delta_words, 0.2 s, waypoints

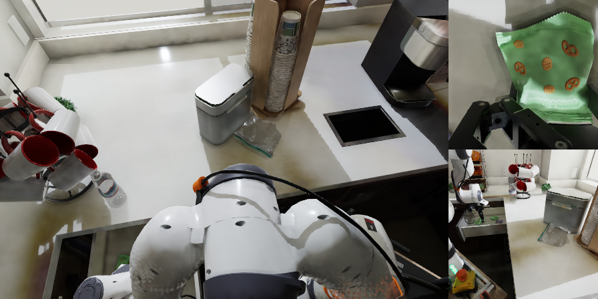R -294 935 54, 0 100 0, -88 0 -48, 75. Camera 789, -1 81 59, 100 1 0

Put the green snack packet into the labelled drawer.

R left 4 down 6 near 1 tipaway 0 open 12
